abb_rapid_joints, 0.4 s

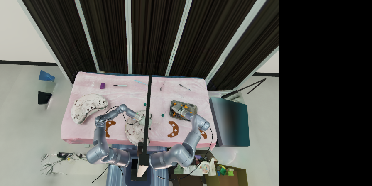R joints 54 -80 -20 -53 -95 40 32, 444 -312 22, -29 26 -92, 82 56 -10, 17, tips -19 97 114, -36 116 137, -40 79 98, -51 82 79, -68 78 74. L joints -62 -111 -54 -48 51 -54 113, 313 -34 42, 4 12 -99, -36 -92 -13, 67, tips -9 81 128, 5 139 142, 15 78 86, 28 81 72, 46 79 68. Camera -146 24 1382, 51 0 -86, 4 -100 3
T_ROB_R: MoveAbsJ [53.9,-80.2,-19.9,-52.7,-94.7,40.0,32.0], vmax, fine, tool0;
T_ROB_R: g_MoveTo 17.2;
T_ROB_R: Set_thumb [-18.5,97.0,114.4];
T_ROB_R: Set_index [-35.9,116.2,137.3];
T_ROB_R: Set_middle [-39.8,78.6,97.7];
T_ROB_R: Set_ring [-50.5,82.4,78.8];
T_ROB_R: Set_little [-68.2,77.9,73.7];
T_ROB_L: MoveAbsJ [-61.7,-111.3,-54.1,-48.0,50.7,-54.0,113.0], vmax, fine, tool0;
T_ROB_L: g_MoveTo 66.8;
T_ROB_L: Set_thumb [-8.6,81.0,128.3];
T_ROB_L: Set_index [5.1,139.4,142.2];
T_ROB_L: Set_middle [14.8,77.6,86.2];
T_ROB_L: Set_ring [27.5,80.6,72.2];
T_ROB_L: Set_little [46.0,78.8,68.2];

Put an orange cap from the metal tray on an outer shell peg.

T_ROB_R: g_MoveTo 8.4;
T_ROB_R: Set_thumb [-18.5,96.9,114.4];
T_ROB_R: Set_index [-35.9,116.7,137.4];
T_ROB_L: MoveAbsJ [-68.5,-113.8,-55.7,-37.3,49.3,-63.6,120.3], vmax, fine, tool0;
T_ROB_L: g_MoveTo 45.3;
T_ROB_L: Set_thumb [-8.5,80.5,128.7];
